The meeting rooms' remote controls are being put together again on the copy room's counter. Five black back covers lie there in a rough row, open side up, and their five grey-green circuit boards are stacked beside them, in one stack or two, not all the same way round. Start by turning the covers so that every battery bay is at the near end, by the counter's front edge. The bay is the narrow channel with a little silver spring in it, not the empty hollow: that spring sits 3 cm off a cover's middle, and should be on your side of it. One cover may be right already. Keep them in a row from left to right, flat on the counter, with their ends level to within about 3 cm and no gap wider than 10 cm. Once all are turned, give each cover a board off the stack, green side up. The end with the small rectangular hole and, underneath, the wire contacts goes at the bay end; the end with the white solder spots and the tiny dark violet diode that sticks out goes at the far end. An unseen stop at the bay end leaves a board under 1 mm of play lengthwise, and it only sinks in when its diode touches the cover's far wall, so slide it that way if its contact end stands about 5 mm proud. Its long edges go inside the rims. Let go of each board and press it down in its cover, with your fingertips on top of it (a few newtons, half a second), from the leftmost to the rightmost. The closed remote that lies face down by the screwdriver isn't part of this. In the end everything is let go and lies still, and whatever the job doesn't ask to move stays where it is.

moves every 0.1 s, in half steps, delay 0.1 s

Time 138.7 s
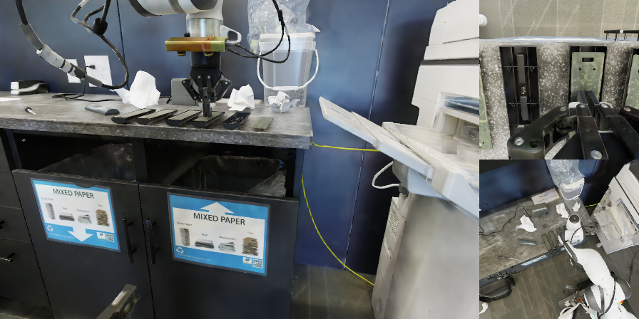C519 R478533431500600500402500522009e443425323

R543454484
R567466474497502500500
R588474469496502501540
R598478464496502501540
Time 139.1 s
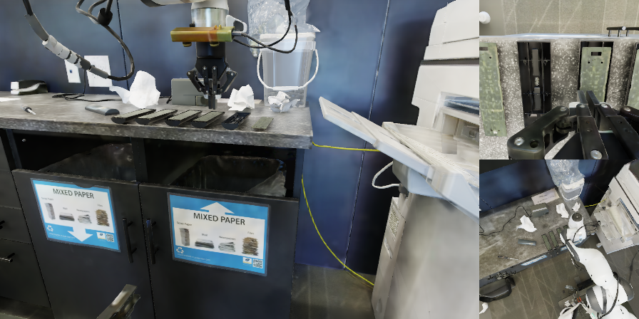C519 R484528430500600501403500523010e444423322

R583480468497502502539
R578484471497502502530
R573490475497500502522
R570494477497500502513
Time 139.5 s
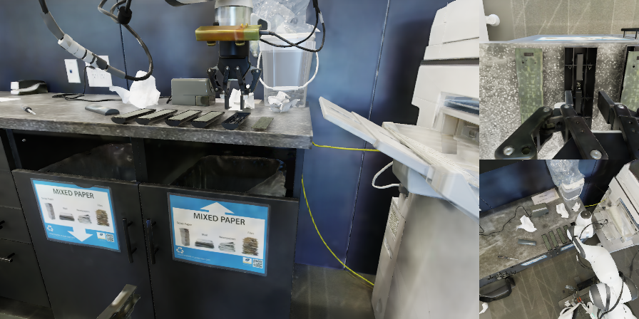C519 R498528425501600501403500524042e449423321

R563502482497500502505
R554506486
R544508493
R536508499
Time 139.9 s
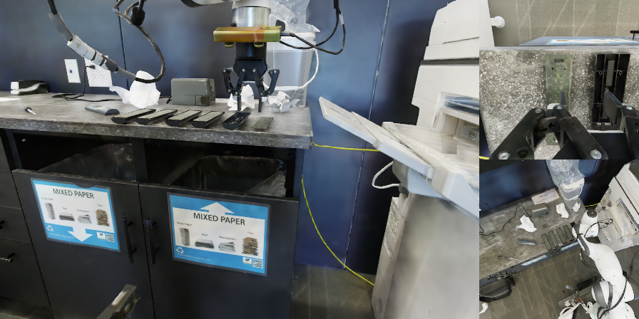C519 R506529422500600501403500524051e452424320

R531504502
R528502505
R526500506
R524500505
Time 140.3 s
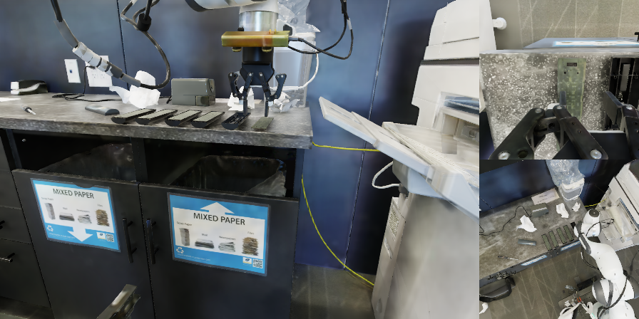C519 R510531420500600500403500524051e454425321

R524502505500502500500
R524502505
R522500506
R520496510
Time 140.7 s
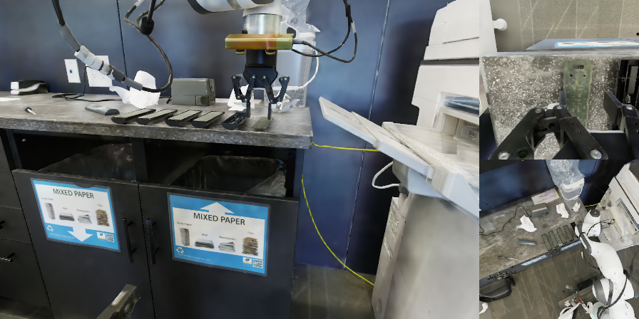C519 R512533419499600499403499525051e455426321

R515494511
R514492512
R512492513
R512492513
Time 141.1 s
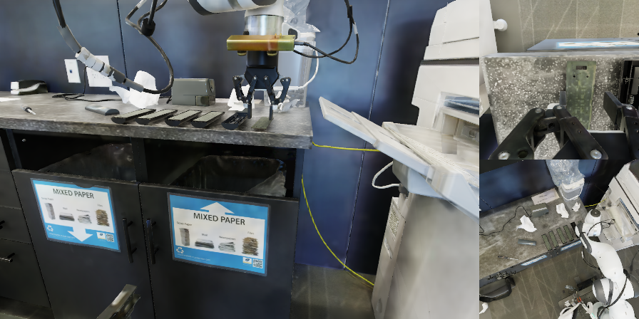C519 R513533419499600500403499525051e455426321

R510494510
R506496505
hold
hold
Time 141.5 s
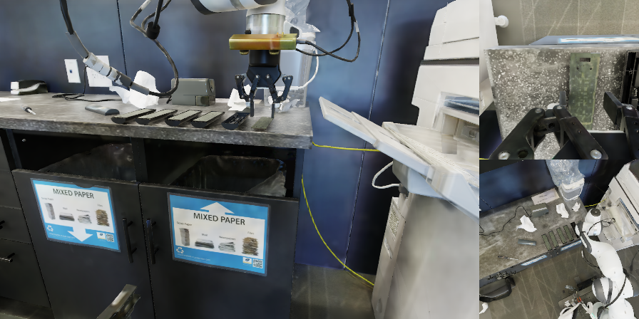C519 R514532421500600501403500525051e456427322

R498498497
R498498497
R498498497
hold
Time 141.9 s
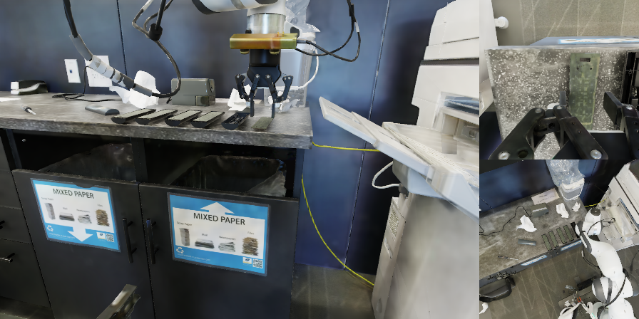C519 R514532421500600500403500525051e456428322

hold
R499512498
R499522498
R499528498
R500530500
R501524502
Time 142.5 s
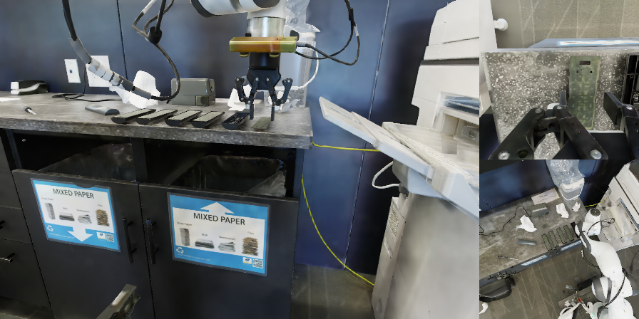C519 R514535420499600499403499525051e456429322

R501516504
R502508506
R503504508
R503504508
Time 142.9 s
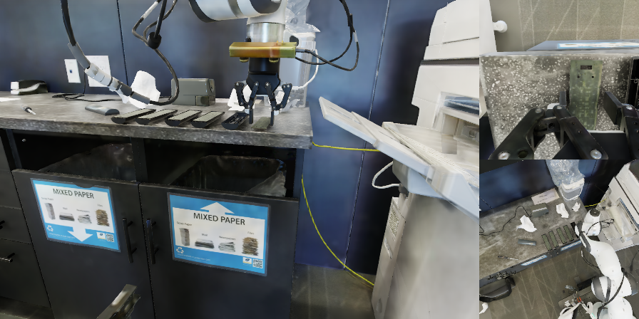C519 R513537420499600498403499525051e456430323

R503504508
R501504504
hold
R497502500500500500460
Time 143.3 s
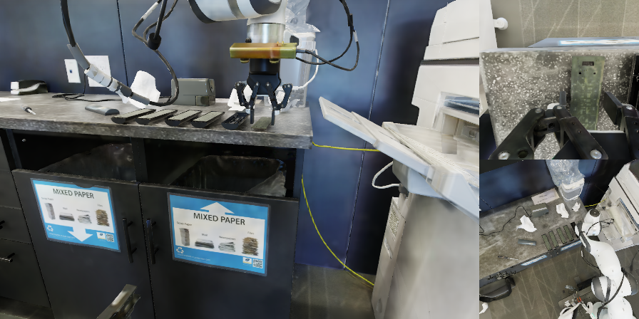C519 R514537421500600499403500525051e456430323

R496502498500500500460
R496500498500500500460
R496500498500500500461
R496500498500500500464
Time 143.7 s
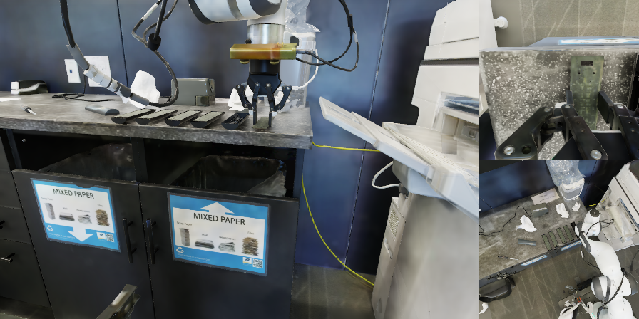C519 R514537421500600500403500525036e456430323

R496500498500500500464
R498500497500500500464
R496500495
R496500495
R496500495
R496500495
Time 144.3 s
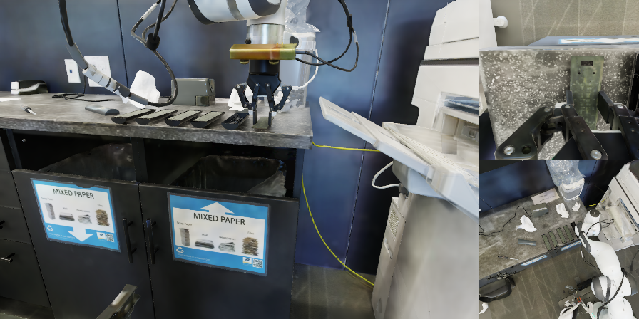C519 R514537421500600500403500525036e456430323

R499478496
R500454497
R487442502497498500490
R474432504
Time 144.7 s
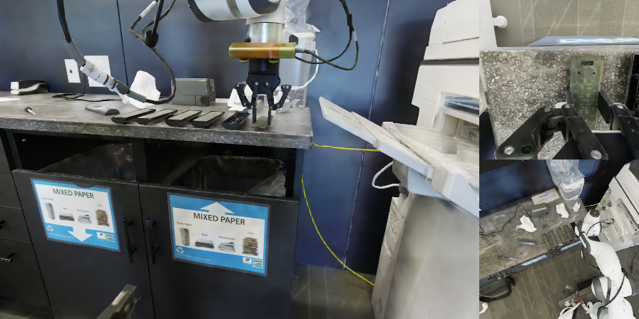C519 R514536421500600500403500525036e456429323

R454446508493498500490
R445462513492498499490
R447478511492500499490
R457486512492500496490
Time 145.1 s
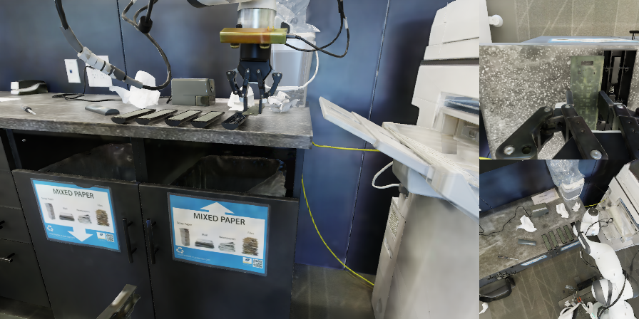C519 R508529423498600501403498523036e454426321

R469488508492502496490
R480488502492502496490
R490486500493502497490
R494486499495502496490
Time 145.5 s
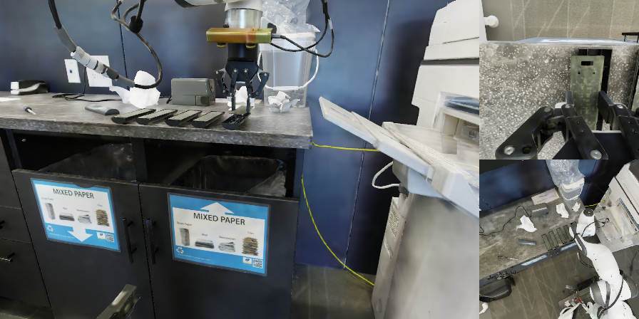C519 R500529425498600499402498522036e451426322

R496488501495502496490
R491488501492502496490
R488490504492502496490
R488490504492502496490
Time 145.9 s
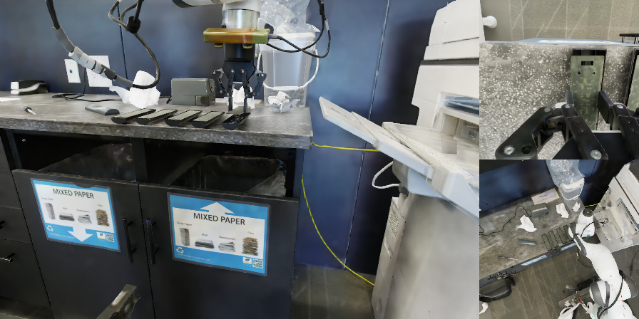C519 R498530425497600498402497521036e451426322

R496488505494504495490
R504488505494504495490
R510488503495504494490
R511488502496502495490
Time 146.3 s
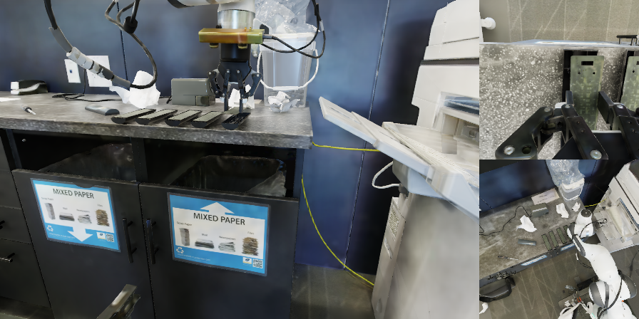C519 R496530425497600498402497521036e450426322

R511488502496502495490
R511488502496502495490
R510488503496502495490
R507490503
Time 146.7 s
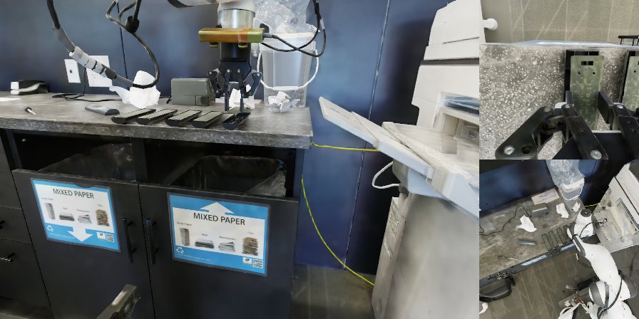C519 R496529425498600497402499521036e450426322

R505494504
R504500502
R504504502
R503506500
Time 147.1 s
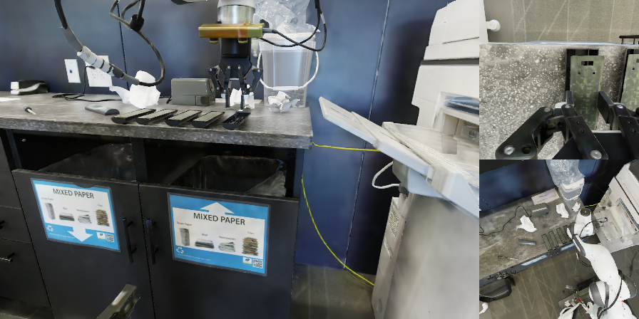C519 R497528426499600496402500522036e450426322

R501506502
R500504503
R500502503
hold
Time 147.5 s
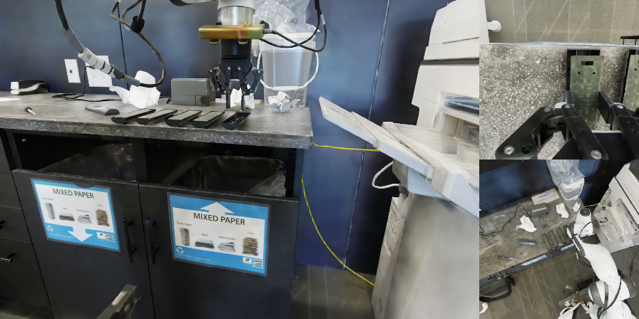C519 R497528425499600496402500522036e450426323

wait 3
R499512498
R498520497498502501490
R498526497
R499520498
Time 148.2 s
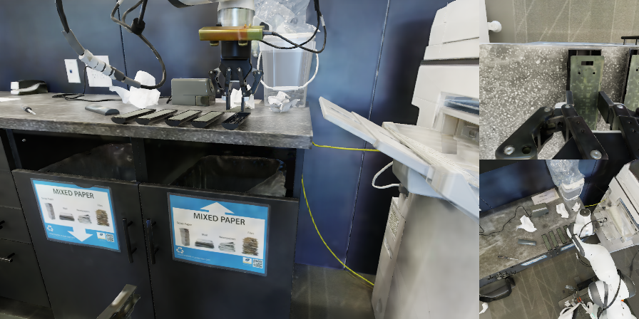C519 R497529425499600495402500522036e450427323

R498518501
R498516504
R499512506
R499512506
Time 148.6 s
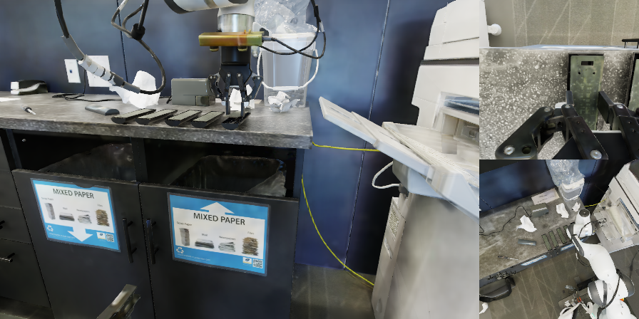C519 R497532424499600494402501522036e450428324

R500512507
R500508510
R501506512
R501504514
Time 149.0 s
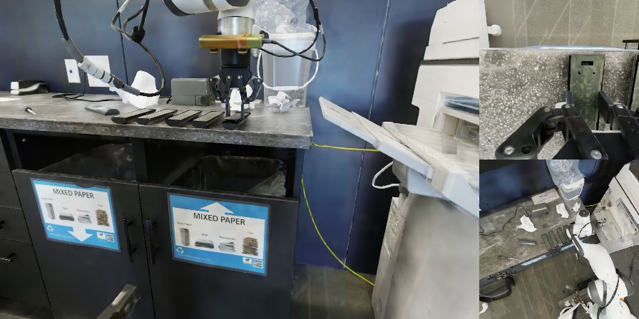C519 R497533424499600493402501522036e450428324

R502502516
R501502514
R501504512
R500504510
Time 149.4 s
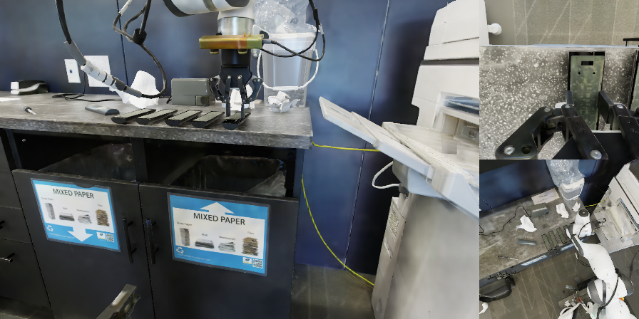C519 R497533425500600494402501522036e450429325

R500504507
R499502506
R499502506
R498500504
